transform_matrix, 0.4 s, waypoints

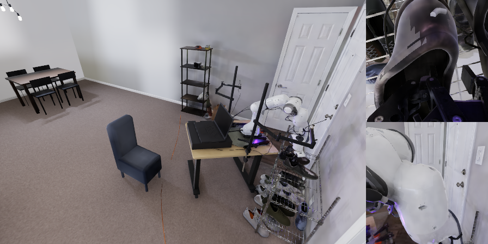R 307 -395 -122, 18 -4 -98, 79 60 12, 38. Camera -1028 -1585 1211, 9 85 -52, 99 -11 0
matrix: -0.581 0.794 0.179 0.307 0.803 0.595 -0.038 -0.395 -0.136 0.122 -0.983 -0.122; gripper: 0.038

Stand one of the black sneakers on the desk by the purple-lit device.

matrix: -0.582 0.793 0.180 0.308 0.802 0.596 -0.037 -0.395 -0.137 0.122 -0.983 -0.122; gripper: 0.000
